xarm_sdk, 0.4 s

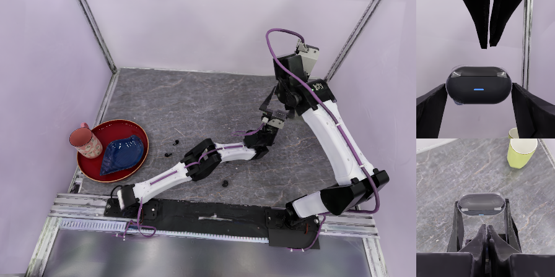R 358 -230 335, 81 -31 -50, -37 -93 -2, 0. L 390 -235 277, 63 -21 75, -35 -93 4, 68. Camera -191 6 919, 50 3 -87, 7 -100 1
right.set_servo_cartesian([357.7, -229.6, 334.9, -178.2, -60.2, -23.3])
right.set_gripper_position(0)
left.set_servo_cartesian([389.5, -235.1, 276.6, 2.8, -41.1, 157.4])
left.set_gripper_position(691)

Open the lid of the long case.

right.set_servo_cartesian([359.0, -232.9, 329.9, -180.4, -60.2, -21.7])
left.set_servo_cartesian([387.6, -241.8, 278.9, 0.6, -41.0, 157.3])
left.set_gripper_position(279)
